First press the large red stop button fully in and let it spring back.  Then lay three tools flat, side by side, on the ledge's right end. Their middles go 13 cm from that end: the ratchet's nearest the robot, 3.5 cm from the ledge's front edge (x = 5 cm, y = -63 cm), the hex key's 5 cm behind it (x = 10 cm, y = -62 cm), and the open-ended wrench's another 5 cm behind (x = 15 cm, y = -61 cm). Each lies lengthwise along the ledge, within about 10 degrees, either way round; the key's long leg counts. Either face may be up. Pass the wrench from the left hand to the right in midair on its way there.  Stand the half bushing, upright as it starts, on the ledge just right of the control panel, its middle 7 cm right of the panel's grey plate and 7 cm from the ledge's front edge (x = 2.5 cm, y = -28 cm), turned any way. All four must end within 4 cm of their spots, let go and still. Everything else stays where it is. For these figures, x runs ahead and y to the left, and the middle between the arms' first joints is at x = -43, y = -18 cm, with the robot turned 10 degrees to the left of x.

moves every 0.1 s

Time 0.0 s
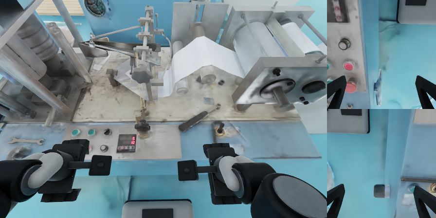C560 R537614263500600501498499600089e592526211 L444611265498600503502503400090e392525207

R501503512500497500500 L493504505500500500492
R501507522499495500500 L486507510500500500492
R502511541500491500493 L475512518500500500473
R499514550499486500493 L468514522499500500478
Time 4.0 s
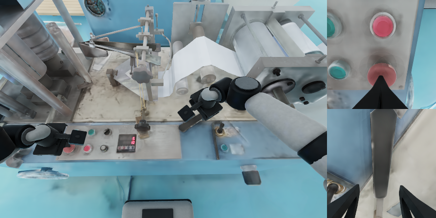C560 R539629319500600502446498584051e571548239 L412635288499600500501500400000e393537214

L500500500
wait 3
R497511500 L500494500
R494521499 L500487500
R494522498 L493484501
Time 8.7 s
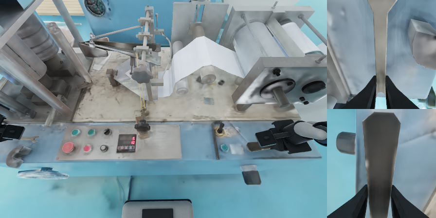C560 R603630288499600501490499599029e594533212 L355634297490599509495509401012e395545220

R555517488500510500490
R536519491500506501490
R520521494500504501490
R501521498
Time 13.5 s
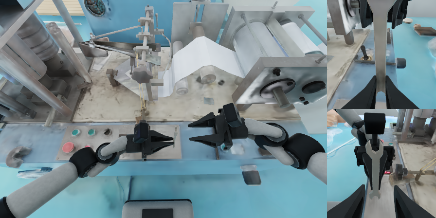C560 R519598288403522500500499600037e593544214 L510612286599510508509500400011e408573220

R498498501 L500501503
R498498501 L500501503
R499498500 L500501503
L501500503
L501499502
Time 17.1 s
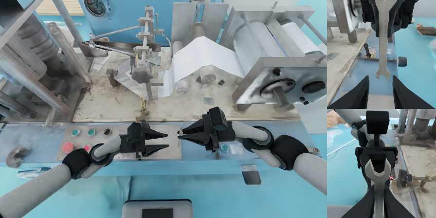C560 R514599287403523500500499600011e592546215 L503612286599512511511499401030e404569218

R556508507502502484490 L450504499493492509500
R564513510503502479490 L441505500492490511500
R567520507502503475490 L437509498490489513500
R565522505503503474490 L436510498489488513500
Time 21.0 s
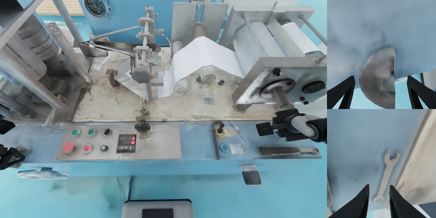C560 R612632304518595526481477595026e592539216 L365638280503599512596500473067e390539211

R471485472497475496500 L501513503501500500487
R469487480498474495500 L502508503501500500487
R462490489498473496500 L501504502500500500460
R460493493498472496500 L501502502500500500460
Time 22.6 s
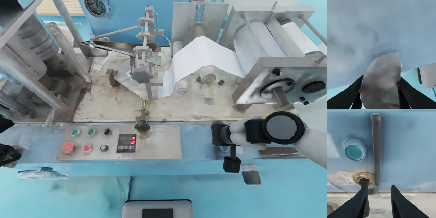C560 R553632296500597526400499503030e588537221 L368633280504599512596499473042e390536210

R500501498 L499497502
R501501498 L500498501
R501501498
R501500498
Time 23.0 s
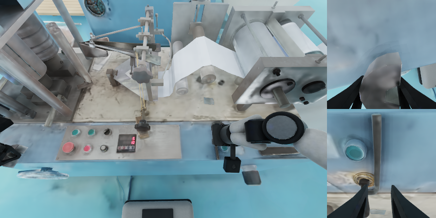C560 R553632296500597525400499503030e588537221 L368633280504599513596500473042e390535209

R501500498
hold
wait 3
R500502500
R501504500
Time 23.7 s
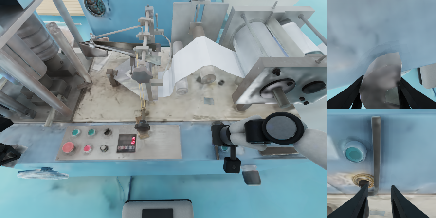C560 R553632296500597525400499503030e588537221 L368633280504599513596500473042e390535209

R503505501
R503506501
R501505501
R499504502
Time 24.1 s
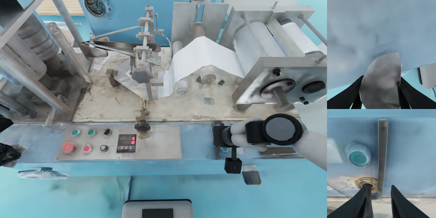C560 R555634296501597525400500503030e588538221 L368633280504599513596500473042e390535209

R499505502
R500505502
R500505503
R500503504
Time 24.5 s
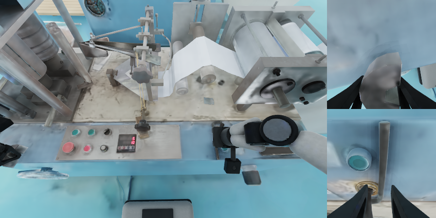C560 R555636296501597524400500503030e588539222 L368633280504599513596500473042e390535209

R500503503
R499504503
R499505504
R499505504
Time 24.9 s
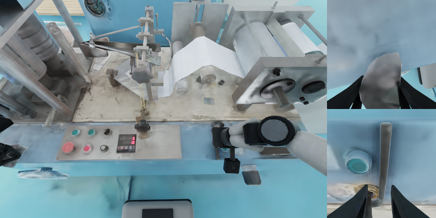C560 R555638296501597524400500503030e587540223 L368633280504599513596500473042e390535209

R499503504
R499503504
R499503504
R499504504
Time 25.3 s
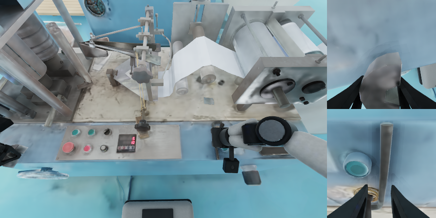C560 R555639296501597524400500503030e587541223 L368633280504599513596500473042e390535209

R499504504
R499504504
R499504504501501501494
R499504504501501501494
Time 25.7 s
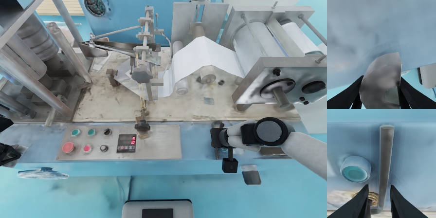C560 R555641296500597524400500503026e586543224 L368633280504599513596500473042e390535209

R499504504501501500494
R498503505
R499502505
R500503505
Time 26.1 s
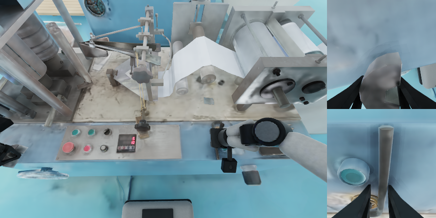C560 R555642297500597524400500503022e586543224 L368633280504599513596500473042e390535209

R500505505
R500500500500500500500
R500500500
hold
hold
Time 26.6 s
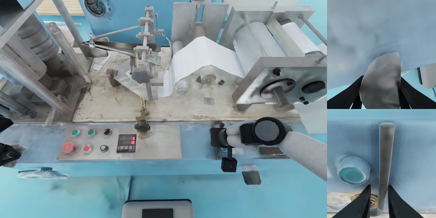C560 R555642297500597524400499503022e586544224 L368633280504599513596500473042e390535209

R500500501501500500478
R500500502501500500478
R501500501500501500491
R499500501500500500491
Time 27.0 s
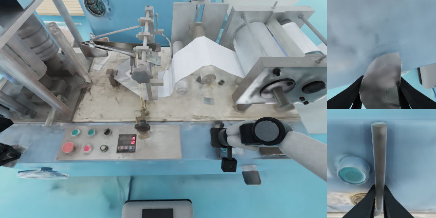C560 R555642297500597524400499502010e586543224 L368633280504599513596500473042e390535209

R500500501500500500491
R499493501
R497487500
R494476500
R493468501
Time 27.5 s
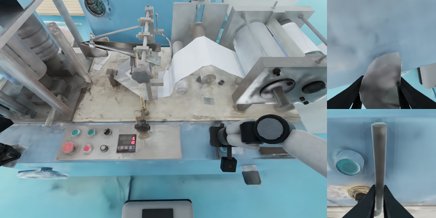C560 R553637297499597523400498503010e587541224 L368633280504599513596500473042e390535209

R495465501
R499465500
R502478499
R503491501
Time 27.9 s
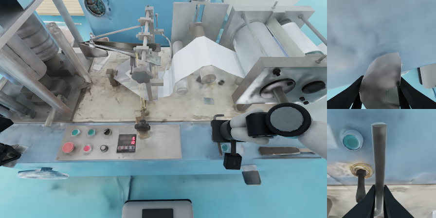C560 R551627298499597525400498503010e588534222 L368633280504599513596500473042e390535209

R502499499
hold
hold
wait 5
R500493499500503500491 L513497502500502500490
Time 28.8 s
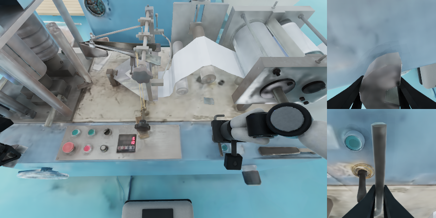C560 R552627297500597523400499504010e588534222 L368633280504599513596500473042e390535209

R499487499500505500491 L526495502500505500490
R503483501501506500491 L547492504500509499490
R508482502502506500491 L556489503500511500490
R517485501502509499491 L563489503500513500490
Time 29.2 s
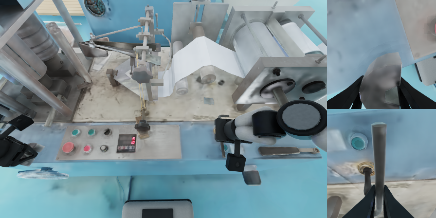C560 R553621295501597523401499512010e589530219 L387629281506599512592500460042e390532209

R522488498502511499491 L564489503500515500490
R529492496501514499491 L566492502500516500490
R534494496501516500491 L570495504500517499490
R537497496501518499491 L572497504500519499490
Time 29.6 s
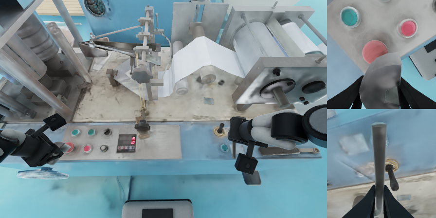C560 R565619293506597522405499531010e591526214 L413626282508599510580499441042e392532212

R537500496501519499491 L570498505501520500490
R535503495501519499491 L571500505501520500490
R535505495501519499491 L573501505501520500490
R536508494500519500491 L574503505500521499490
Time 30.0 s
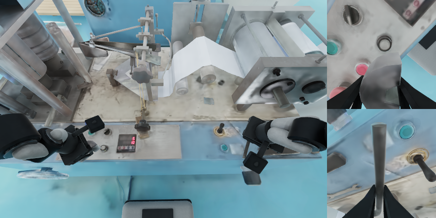C560 R577620291512597521416498555010e593524210 L439627284510599508562501421042e397538221

R535508495500519500491 L575503505500522499490
R534508497500519499491 L574503505500521499490
R532508499500519499491 L574504506500520499490
R532509502501519499491 L572504506500520499490
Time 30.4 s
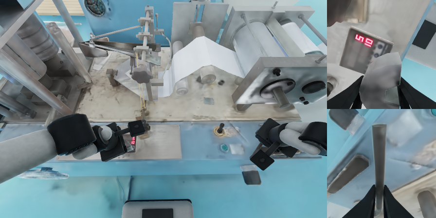C560 R591624290517597516434499575010e594525209 L467629285512599505536500407042e409544233

R533508505501519499491 L574504505500521499490
R532509507501519499491 L575502506501520499490
R530510510501519500491 L576501507501520499490
R527511513501519500491 L576501506500520499490
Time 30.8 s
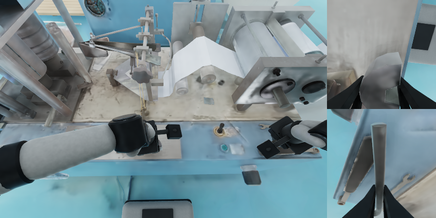C560 R605627292522597511457499590010e593529212 L494631288513599501510500400042e428546244

R529511515501519500491 L575501505500519499490
R528513517500517500491 L576501505501518499490
R527515518500517500491 L577502504501517499490
R520517516500514500491 L572505502500515499490
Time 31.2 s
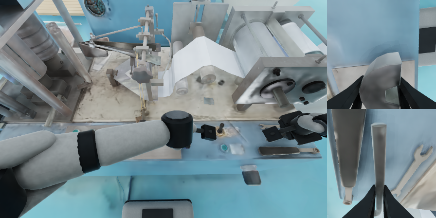C560 R618631298524597505481499598010e591538219 L521633293513599499487501401042e450547249

R514518513500511501491 L567507501500513499490
R507518509500508500491 L547513497499509500490
R503518505500505500491 L533515495499507500490
R500516503 L517515494499504500490
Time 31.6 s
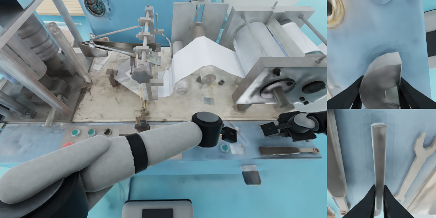C560 R622638301524597502492499600010e587545224 L536638294513599497476501403042e467550248

R498513503 L508512495
R499509502 L505509496
R499506503 L506506496
R498503504502500500516 L507502496500501499522
